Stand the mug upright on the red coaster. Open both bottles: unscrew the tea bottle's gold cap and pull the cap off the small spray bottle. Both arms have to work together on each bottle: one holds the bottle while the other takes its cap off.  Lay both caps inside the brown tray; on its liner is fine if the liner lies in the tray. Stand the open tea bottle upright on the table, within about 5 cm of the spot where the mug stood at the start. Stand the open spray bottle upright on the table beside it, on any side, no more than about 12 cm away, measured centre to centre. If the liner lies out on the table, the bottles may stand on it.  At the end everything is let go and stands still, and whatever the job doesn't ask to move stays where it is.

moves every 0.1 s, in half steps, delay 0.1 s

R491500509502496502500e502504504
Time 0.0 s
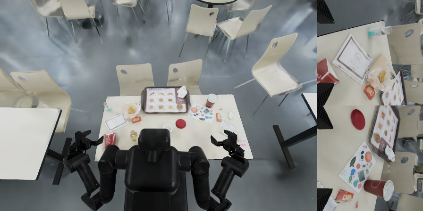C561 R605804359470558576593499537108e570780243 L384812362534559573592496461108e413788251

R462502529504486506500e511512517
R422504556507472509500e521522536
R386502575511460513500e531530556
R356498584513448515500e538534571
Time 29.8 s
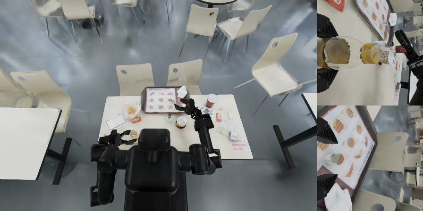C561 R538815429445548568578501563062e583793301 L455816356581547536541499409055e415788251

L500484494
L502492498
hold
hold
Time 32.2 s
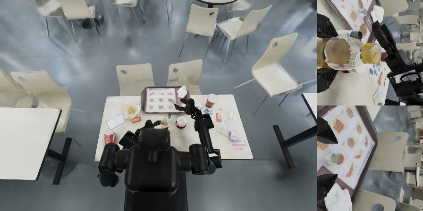C561 R538815429445548568578501563062e583793301 L515815377575545548555497417055e419802279

L531502489502502506490e506504520
L514500497e503502512
L504498502
hold
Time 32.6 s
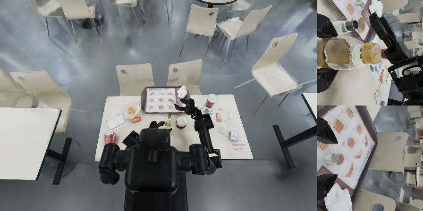C561 R538815429445548568578501563062e584793300 L520815376574547548555500416055e419802282

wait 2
R501492488502496502500e507498489
R498470454504484506500e526490468
R497440410505470510500e548478444
R492414372507458511500e560464427
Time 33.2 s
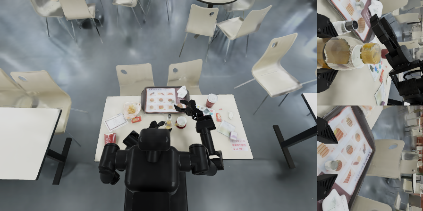C561 R536810422437545563571502570062e587791296 L520815376574547548554500416055e419802283

R479400341509448507500e568452418
R468402322508442503500e566442422
R460414323508440501500e559440435
R466438348504450498500e546446452
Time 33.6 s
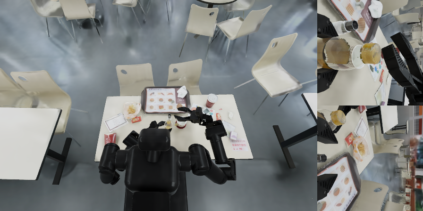C561 R529789388414536534538502593062e599782282 L520815376574547548554500416055e419802283

R480466403502468496500e528464472
R495488460502488498500e511484489
R501498492
hold
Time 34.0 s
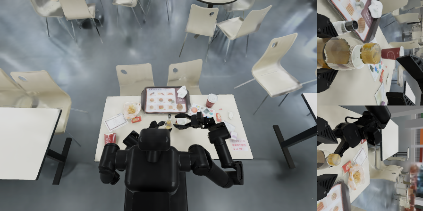C561 R526782371409537518519500598062e604776276 L520815376574547548554500416055e419802283

hold
hold
R483504507e511492513
R449520516e529474532
R427536514e540462547
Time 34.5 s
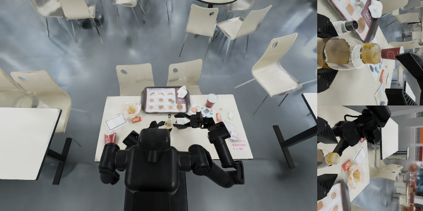C561 R523783373409537519520499598062e606774277 L520815376574547548554500416055e419802283

R442538503e533466539
R476522496e516484521
R496508498
hold
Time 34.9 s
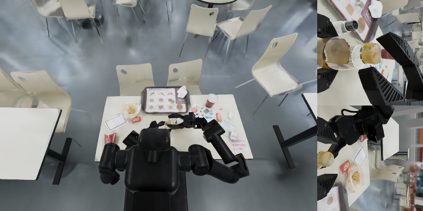C561 R514788374409537518519500598062e611769283 L520815376574547548554500416055e419802283

hold
hold
R498500500500500500460
R498500500500500500460
R500500500500500500460
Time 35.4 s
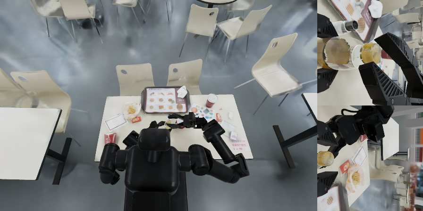C561 R514788374409537518519500598043e611769283 L520815376574547548554500416055e419802283

R500500500500500500466
R500500500500500500472
R500500500500500500472
R500500500500500500472
